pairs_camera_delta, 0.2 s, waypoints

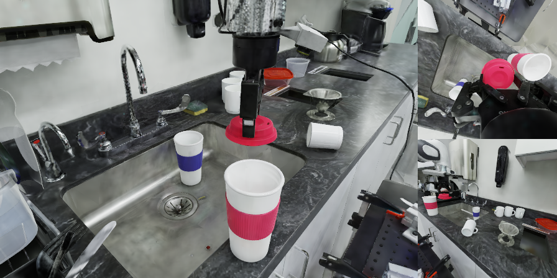R 79 -24 510, 2 89 45, -24 44 -87, 81. Camera 410, -2 -87 -49

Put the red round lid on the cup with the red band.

position x=-17 y=+3 z=-59 rotation rx=+2.8 ry=+10.2 rz=+5.2 grip=-39
